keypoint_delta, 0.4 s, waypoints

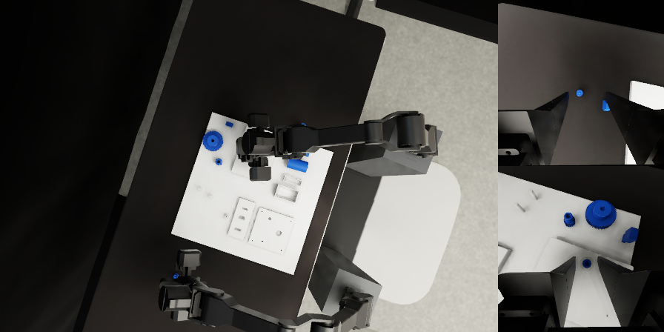R -10 1159 94, -53 85 -2, -4 0 100, 33. L -206 1135 -271, -52 85 8, 10 -3 99, 57. Camera 1196, 0 100 4, 100 0 0

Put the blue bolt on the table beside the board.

R501501500498500533501500467 L500501500501499505499499496
